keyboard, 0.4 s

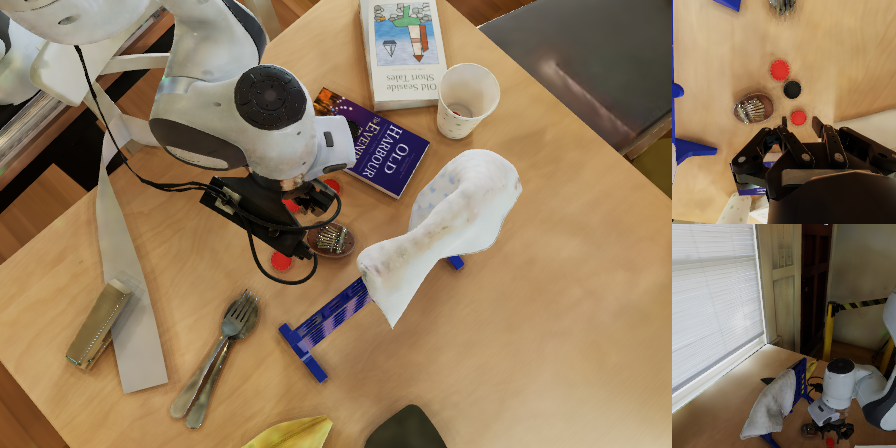R -66 911 280, 0 100 0, -85 0 52, 50. Camera 941, 0 97 26, 100 0 0

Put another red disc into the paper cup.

> f1
